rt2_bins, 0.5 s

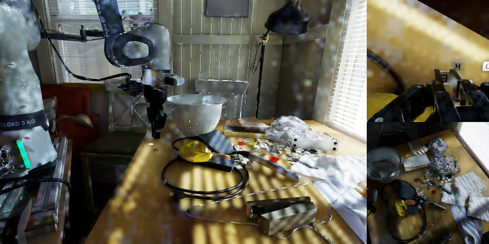R 364 11 75, -3 0 -100, -2 100 0, 17. Camera 151 -671 315, 40 88 -27, 91 -42 1

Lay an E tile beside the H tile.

0 128 128 102 127 128 129 254
